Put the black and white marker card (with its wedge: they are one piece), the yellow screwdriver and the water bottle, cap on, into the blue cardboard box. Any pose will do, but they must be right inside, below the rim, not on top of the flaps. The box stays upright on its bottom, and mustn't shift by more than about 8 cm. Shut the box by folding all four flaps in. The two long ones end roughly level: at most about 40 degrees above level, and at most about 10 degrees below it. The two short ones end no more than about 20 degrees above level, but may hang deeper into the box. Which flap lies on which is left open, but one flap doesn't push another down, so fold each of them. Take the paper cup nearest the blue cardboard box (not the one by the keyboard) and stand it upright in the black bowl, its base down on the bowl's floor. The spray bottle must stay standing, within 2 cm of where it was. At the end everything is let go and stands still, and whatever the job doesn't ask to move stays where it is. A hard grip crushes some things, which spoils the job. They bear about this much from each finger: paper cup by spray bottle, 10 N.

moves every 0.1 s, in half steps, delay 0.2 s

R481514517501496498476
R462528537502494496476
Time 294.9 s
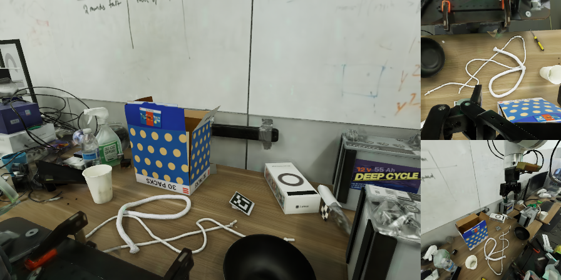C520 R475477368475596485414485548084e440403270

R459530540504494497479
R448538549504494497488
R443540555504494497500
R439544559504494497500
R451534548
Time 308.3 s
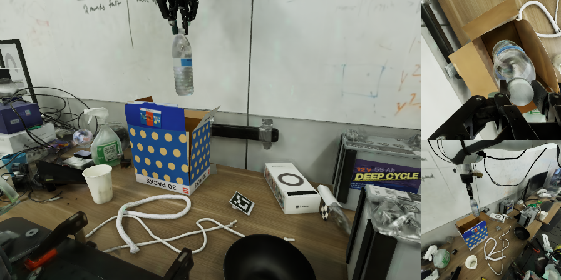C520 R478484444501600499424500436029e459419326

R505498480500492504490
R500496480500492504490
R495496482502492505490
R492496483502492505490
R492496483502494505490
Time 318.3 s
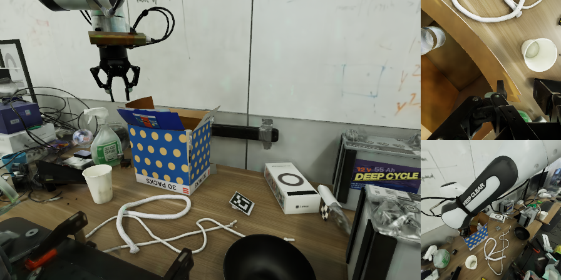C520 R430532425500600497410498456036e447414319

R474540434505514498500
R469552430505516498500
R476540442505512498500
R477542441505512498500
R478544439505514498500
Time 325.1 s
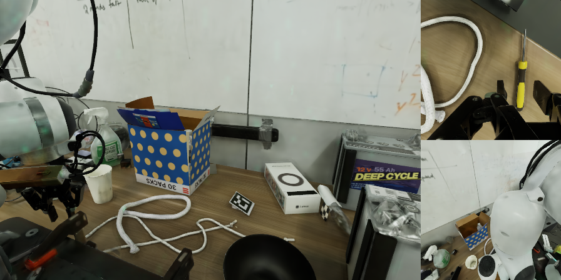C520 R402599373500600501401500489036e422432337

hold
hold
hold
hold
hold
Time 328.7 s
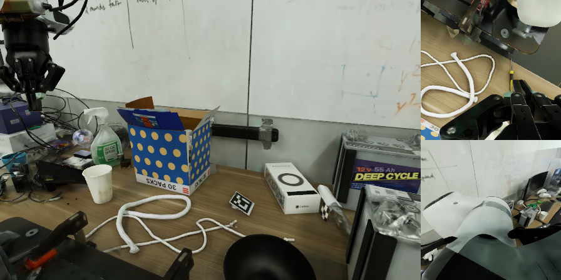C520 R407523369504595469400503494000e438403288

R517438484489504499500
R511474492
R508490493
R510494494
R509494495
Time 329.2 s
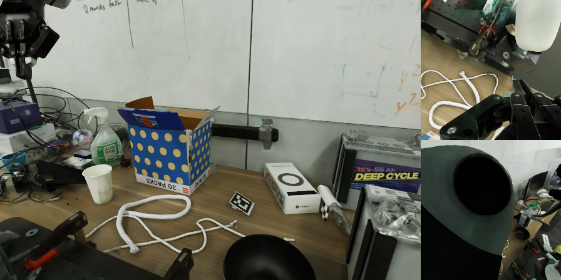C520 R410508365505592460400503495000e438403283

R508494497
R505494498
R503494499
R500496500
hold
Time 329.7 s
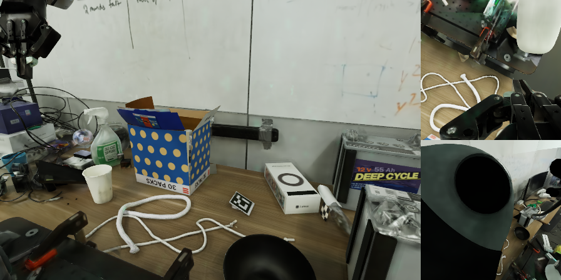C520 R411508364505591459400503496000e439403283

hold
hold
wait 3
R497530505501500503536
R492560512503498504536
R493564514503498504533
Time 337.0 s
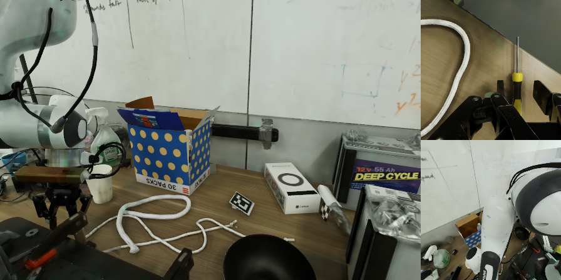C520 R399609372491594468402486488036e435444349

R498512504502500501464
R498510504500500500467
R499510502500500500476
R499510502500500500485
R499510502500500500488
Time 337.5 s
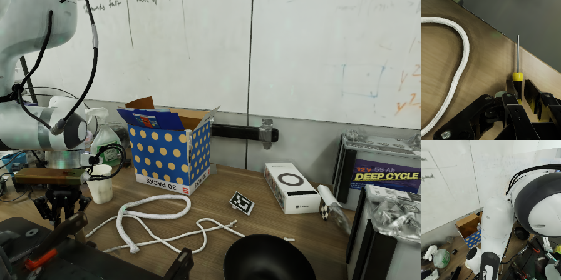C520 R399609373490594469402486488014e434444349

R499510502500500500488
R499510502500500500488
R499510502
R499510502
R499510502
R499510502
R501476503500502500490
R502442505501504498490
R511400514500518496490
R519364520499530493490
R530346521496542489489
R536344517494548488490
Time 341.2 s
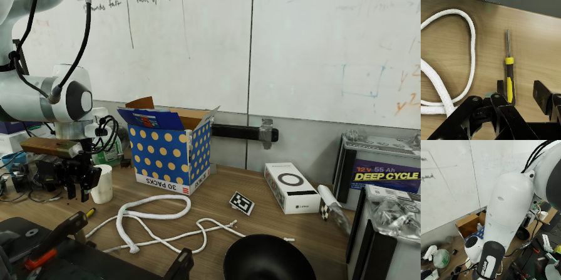C520 R406594387490598484403494524036e435432340

R499556493504490500500
R498548499504492502500
R497542501504494502500
R500536504502494501500
R501532503502494501500
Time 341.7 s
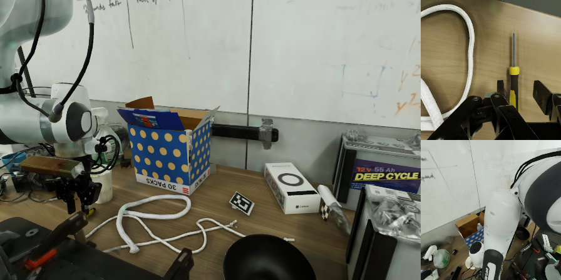C520 R405604384490599486402493520036e433439346

R501528503502494501500
R499526502502494501500
R499524502502494501500
R499522502502494501500
R501520503502494501500
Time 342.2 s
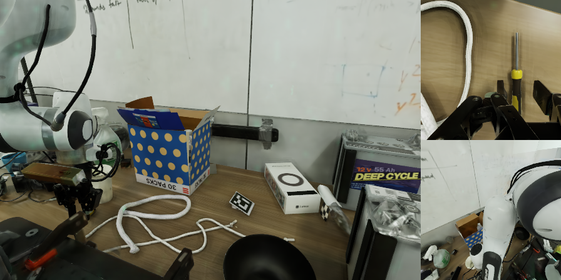C520 R405608384490599486402493520036e433443348

R501518503503494499500
R501514503503494499464
R501510503502494501464
R502508501502494501467
R502508501502496501476
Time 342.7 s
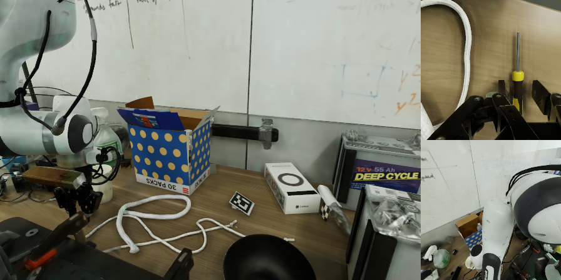C520 R404610384490599487402493520028e432444349

R502506501502496501484
R502506501500498500485
R503506499500498500485
R503506499
R503506499
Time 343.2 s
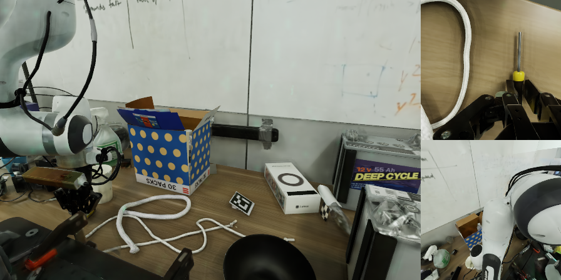C520 R404611384490599487402493518015e432444349

R503506499
R503506499
R503506499
R503506499
R503506499
R503506499
R503506499
R503506499
R503506499
R503506499
R503506499
R503506499
R503506499
R503506499
R503506499
R505486498
R505466498
R512422497
R518378495
R525336494496510498490
R518354486496510500490
R518340482494518499490
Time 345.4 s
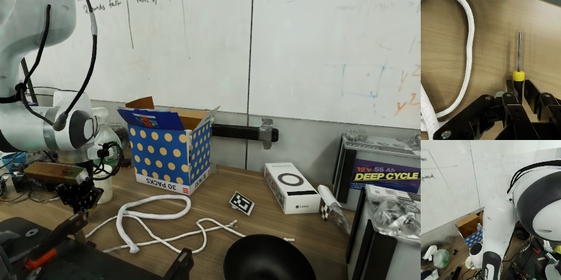C520 R406606387490599488402492517015e433441346

R517344484490532498490
R519342489488546497490
R519342498488554497490
R521346501486558496490
R523350502486560496490
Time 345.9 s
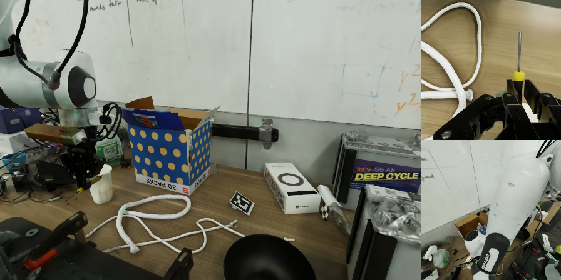C520 R410583391490599487405495531015e437425334

R522354506486560496490
R517356510486560496490
R515356511486560496490
R511360514486560496490
R511362514488562497490
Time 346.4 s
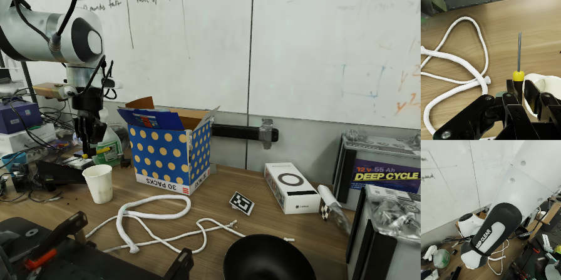C520 R416560396490598485421501561015e439415321

R513372519487562498490
R516380523487562500490
R522400533486560502490
R527414541486560502490
R516440527488544503490
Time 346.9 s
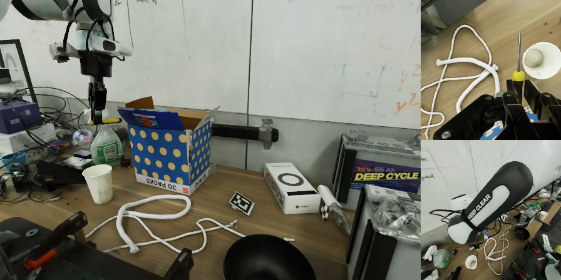C520 R422540404488598485447507585015e441411314

R516458536487542505490
R516470545486544507490
R511478543486540507490
R517480552486540507490
R521480559485544508490
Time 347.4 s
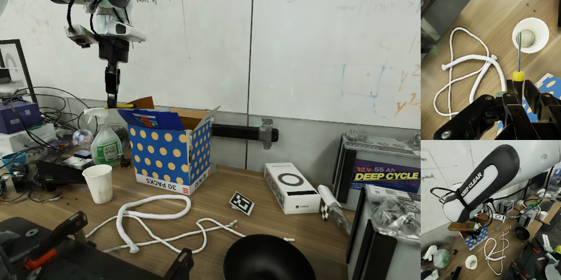C520 R431533413484598484472511595015e443412316

R515478553487540509490
R520476560487542509490
R522476566487544509490
R515474558489538510490
R515474562489540510490
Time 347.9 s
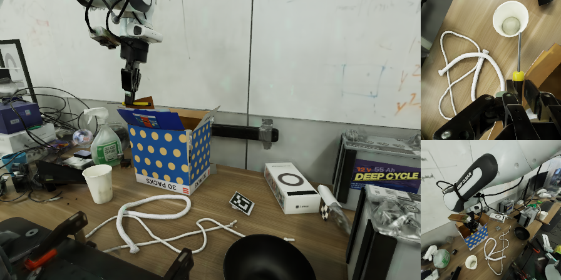C520 R439533424480597484495515599015e446418325

R513472561488540512490
R511470561490538513490
R500472542490528511490
R496472536491526509490
R490470531493524510490
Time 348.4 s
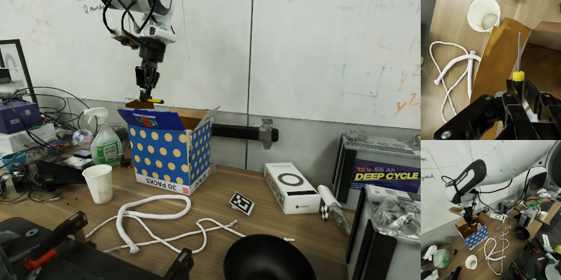C520 R448532436475596486516519597015e448424334

R489468528493522510490
R489466523492520512490
R489468519492518512490
R488468516493516510490
R486468516495516511490
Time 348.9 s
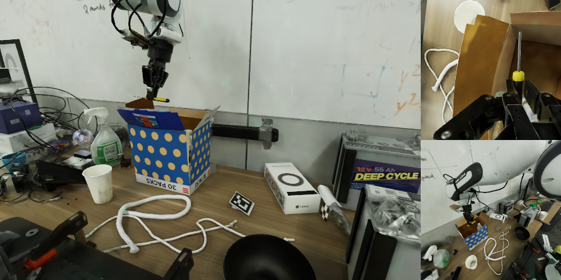C520 R451532441472595487527521594015e450429338

R482468514495514511490
R482468514495514511490
R480468508495512511490
R479468503495510511490
R474468499496508509490
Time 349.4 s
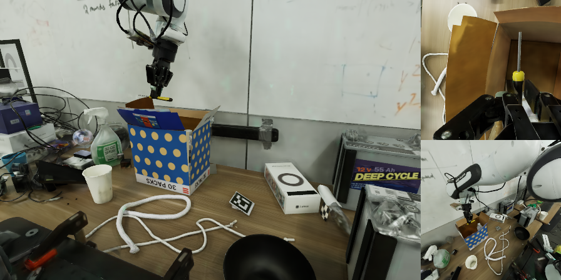C520 R453532445471595488532522592015e451432340

R473468496496506509490
R473468496496506509490
R473468496496506509490
R478472496497504507490
R484480497497504505490
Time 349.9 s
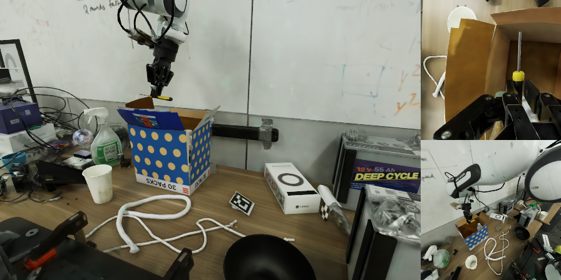C520 R453531445469594488533523591015e451432341

R489488495
R494494495
R498498495
R498498495
R500498496
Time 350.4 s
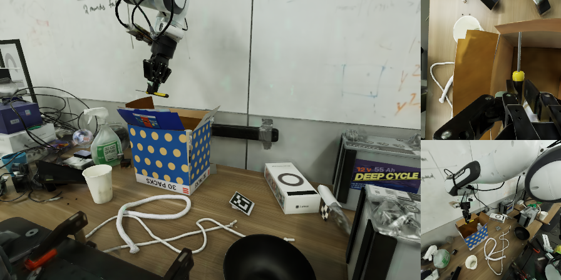C520 R451528446467593487535525590015e451432341

R500498496
R501500494
R503500495
R501502494
R500502496
hold
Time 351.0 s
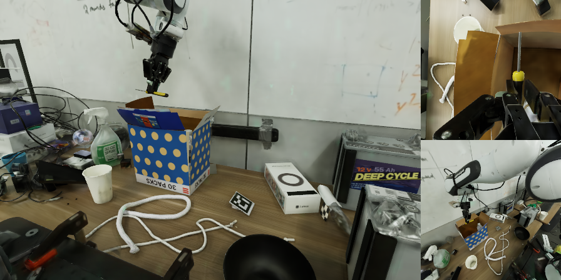C520 R450528445466593487535525590015e452432341

hold
hold
hold
hold
R502532505
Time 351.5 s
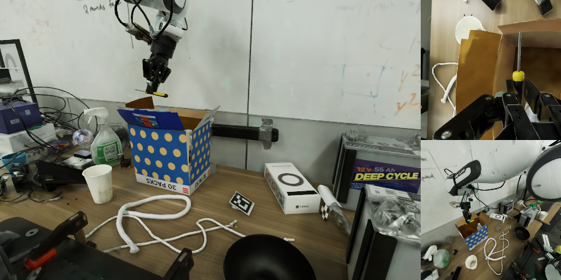C520 R450528445466593487535526590015e452432340

R504562506501498498490
R505562509
R504580511
R506592516
R506596516503494499490
R504604515503494499490
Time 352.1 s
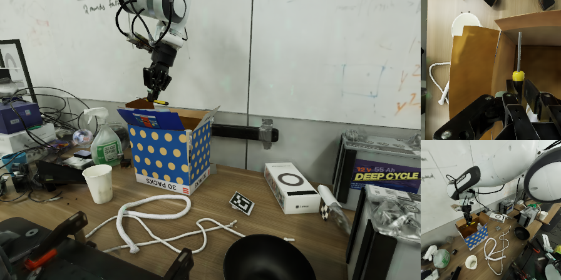C520 R450536444467593486536526590015e452434342

R504606515503494499490
R502592514
R502594514
R501596516504496502490
R501582516504496502490
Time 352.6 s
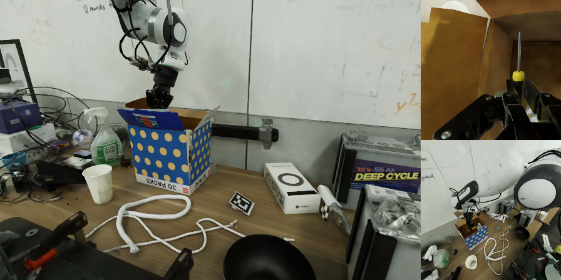C520 R451553444468594485536526590015e452440346

R501588516504496502490
R501592516505496503490
R502570519505496503490
R503578517504496502490
R502582519504496502490
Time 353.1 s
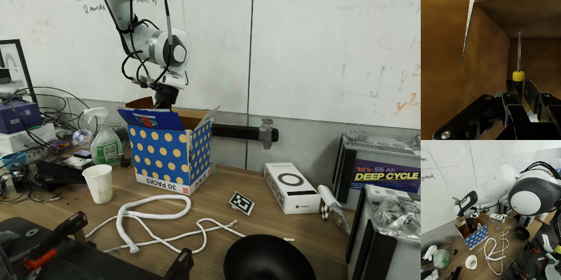C520 R451567444468594486536526590015e452446350

R503592521504496502490
R502600523504494502490
R502600523505494503490
R504594524505496503490
R504578524505496503490
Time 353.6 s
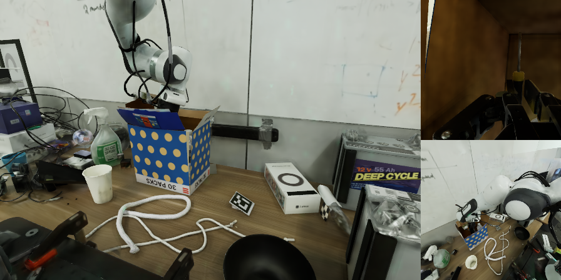C520 R451581443468594485536526590015e452453353

R504564524504496502490
R501552525504494502490
R501546525505494503490
R502540523505496503490
R501538521505496503490
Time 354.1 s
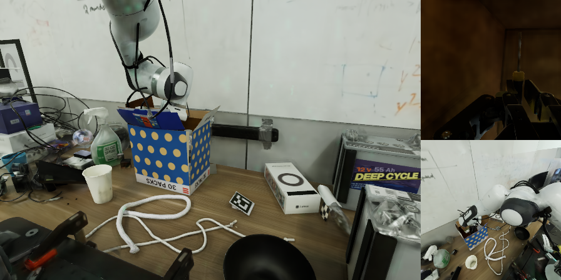C520 R451592443468594485536526589015e453461356

R502536519504496502490
R502534519504494502490
R502532519504494502490
R503530517504494502490
R503528517504496502490
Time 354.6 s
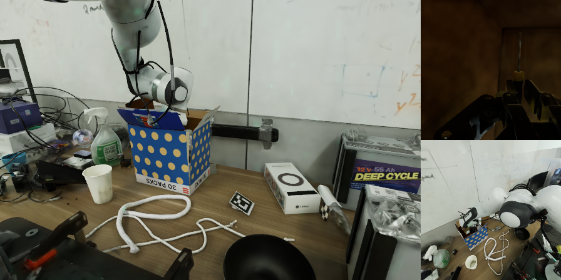C520 R451596443468594485536526590015e453464357

R501526516504496502490
R503524517505496503514
R501520516505496503513
R501518516504496502513
R501518516504494502506
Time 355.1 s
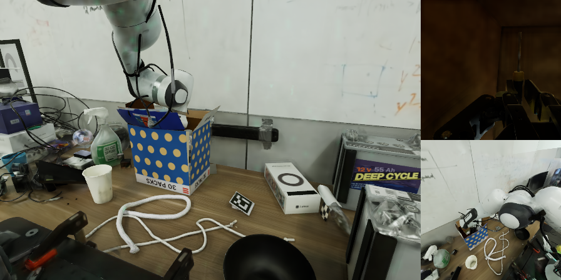C520 R451598443468594486536526590018e453466357

R501518516504494502500
R500518513
R502514510
R502508505
hold
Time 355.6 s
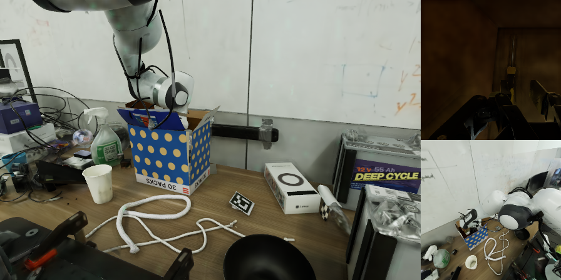C520 R451599445468594486534525591028e453468358

R500496500
R499494497
R500494496
R499496493
R499496493
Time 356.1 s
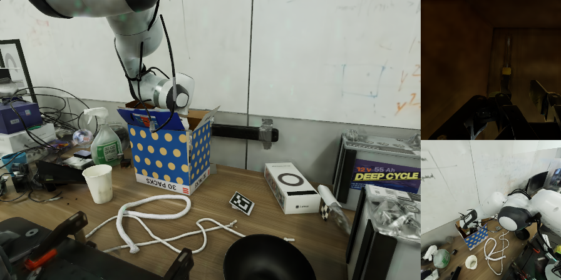C520 R451601446468594487534524591028e453470358

R501496494
R500496496
R500496496
R502496496
R502496496
R502496496
R502496496
R502496496
R500498496
R500498496
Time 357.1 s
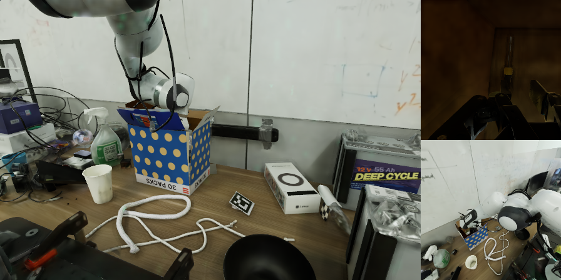C520 R451600446467594487533525591028e453470358

R500500496
hold
hold
hold
hold
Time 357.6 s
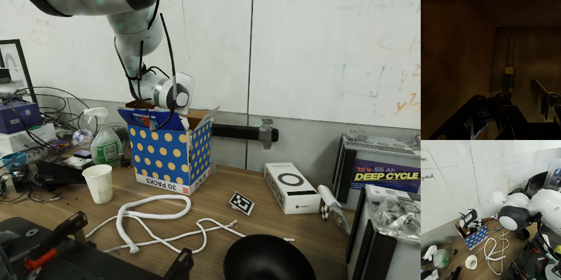C520 R451600445467593486533525591028e453469358

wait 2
R499472497
R499444493
R499414493
R498394490
R496382489
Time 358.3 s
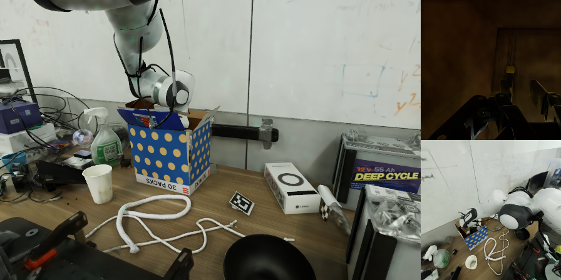C520 R451597445467594487534525591028e453466357

R497380488
R498378486
R498376486
R498370486
R499364488
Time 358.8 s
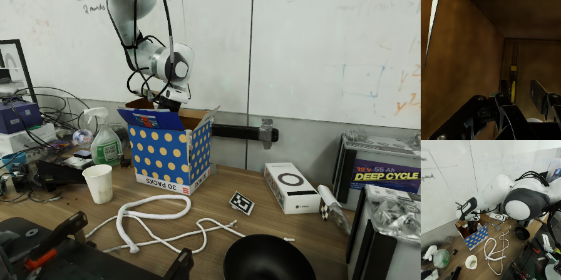C520 R451575445466593487532524592028e453451352

R504356486497504496500
R511352485498504495500
R541364469499504493540
R566378454501504494540
R585416443501504494540
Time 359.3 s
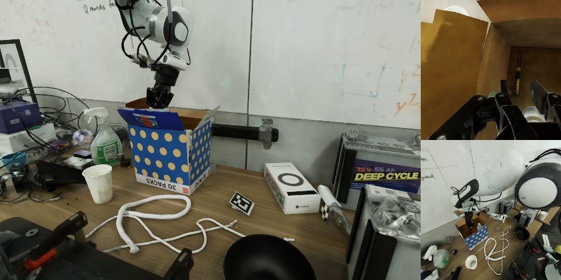C520 R451547445464593488533524591029e452437345

R589446438503502495540
R589470438504500495537
R564486453502498496528
R564492457504498495520
R567492461504498495511
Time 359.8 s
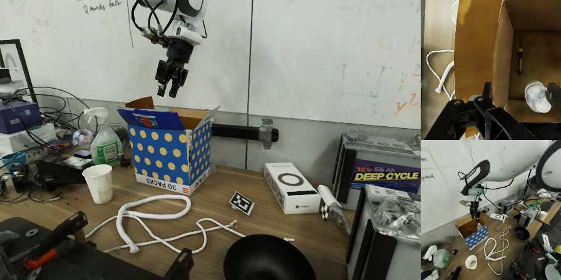C520 R465532436465593492536522591068e455426335

R580492458507498494500
R568492468507498494500
R571494467507500494500
R574496466510500494500
R582500463510500494500
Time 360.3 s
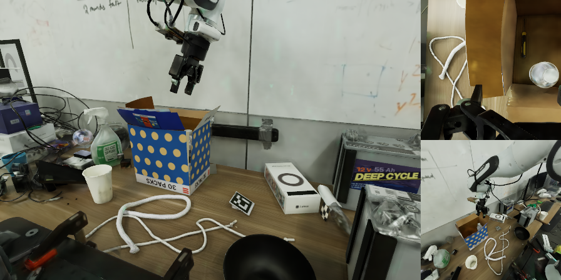C520 R477530427464593493537521591083e458422329

R566500472507498494500
R567506470509498495500
R572514470509500495500
R580520467509500495500
R565516475509500495500
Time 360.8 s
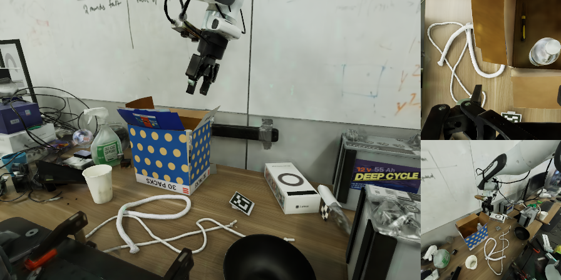C520 R490530419464593497538517591083e461419325

R560530480510500498500
R557542483511500496500
R562556481511500496500
R550548488508500497500
R547560494508500497500
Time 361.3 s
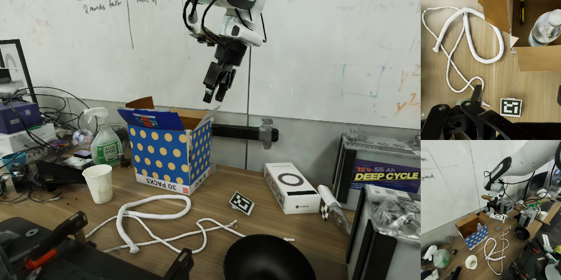C520 R501535412465594501539514591083e464419323

R545572499508500497500
R548588501509500495500
R540576504506500496500
R543580503506500496500
R542582504508500497500
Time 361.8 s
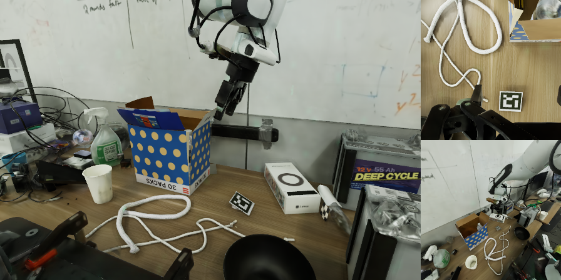C520 R508545407464593505541510591083e467420324

R547590504511500496500
R539576505508500497500
R539580505508500497500
R539584507508498497500
R541592506509498495500
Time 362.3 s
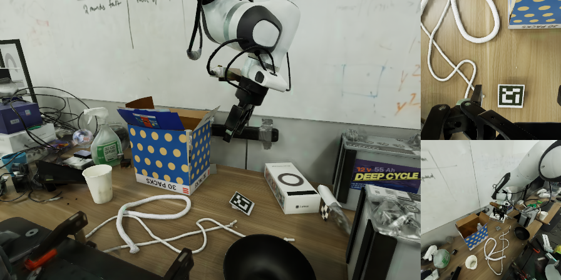C520 R514559403465593509542507590083e471425328

R536578508508498497500
R539582507508500497500
R540586510508500497500
R543590512508500497500
R538580514508498497500
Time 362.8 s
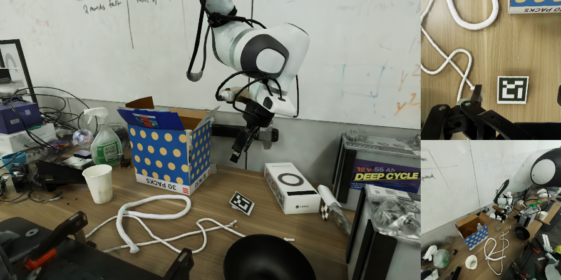C520 R519572400465593512543504590083e476431331

R529576523508498497500
R521570530505498498500
R515564534505498498500
R512558535505498498500
R513550533506498496500
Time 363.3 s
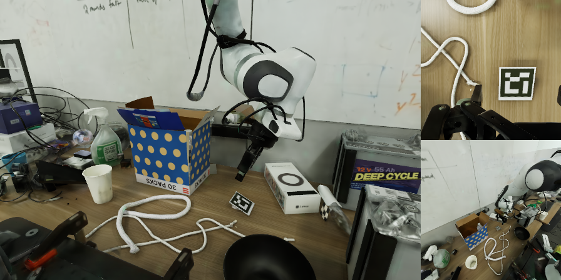C520 R522584397465593514544503590083e481438334

R514544531505498498500
R515538529505498498500
R517536530505498498500
R517536530505498498500
R515538529505498498500
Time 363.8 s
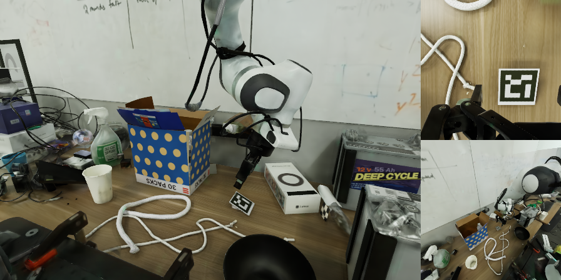C520 R521590398465593515544502590083e482442336

R515534529505498498500
R514528527505498498500
R516522527
R516518527
R516516527
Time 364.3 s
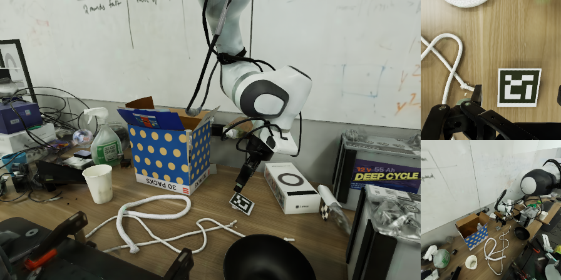C520 R521593398465592515544502590083e483444337

R514516527
R512516521
R508514515
R506510507
R503504504
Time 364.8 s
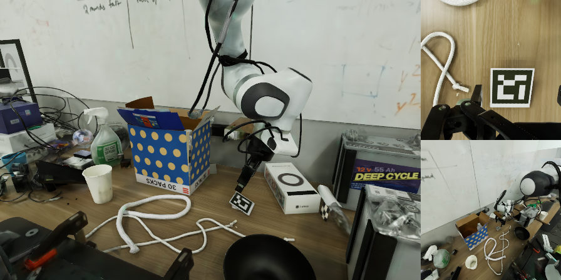C520 R522594401465592517543500590083e484446338

hold
R498494499
R499494497
R497496496
R497496496
